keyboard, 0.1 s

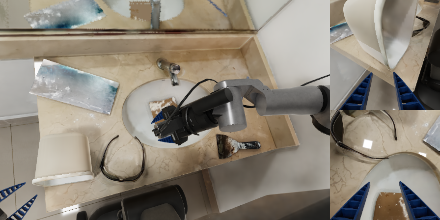R 177 663 149, -43 90 -9, -43 -12 89, 59. L -180 651 -42, 56 53 64, 72 8 -69, 41. Camera 718, 28 91 31, 96 -29 0

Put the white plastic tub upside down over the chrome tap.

R> a12 r10 s5 k1 e1 j2 x6 L> a2 r4 w4 k2 e3 j2 z3
